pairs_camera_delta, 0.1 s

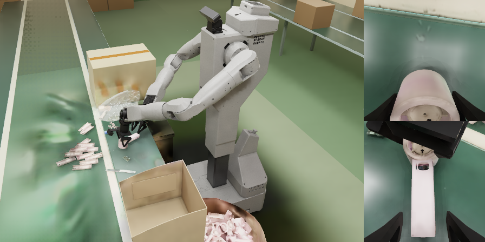R -306 64 2119, -45 89 -10, -80 -34 50, 50. L -379 139 2048, -19 86 47, -46 -50 73, 61. Base. Camera 1307, 0 -83 -56

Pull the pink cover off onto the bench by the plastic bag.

R: position x=-1 y=+2 z=+1 grip=+1 | L: position x=+0 y=-1 z=+1 rotation rx=+0.1 ry=+0.1 rz=+0.1 grip=-41 | base forward=+0 left=+0 turn_left=+0.0
